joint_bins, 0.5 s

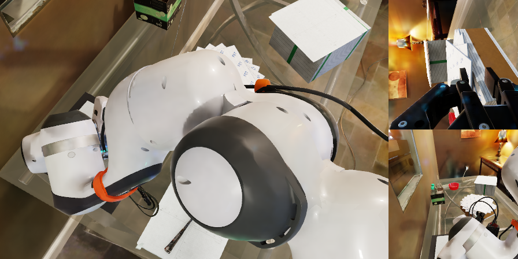R joints 11 54 40 -103 -86 68 67, 527 172 100, 36 -90 -24, -9 22 -97, 28. Camera 151 201 801, 45 -6 -89, -3 -100 6

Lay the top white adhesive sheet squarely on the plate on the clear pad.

122 125 124 123 124 135 128 81
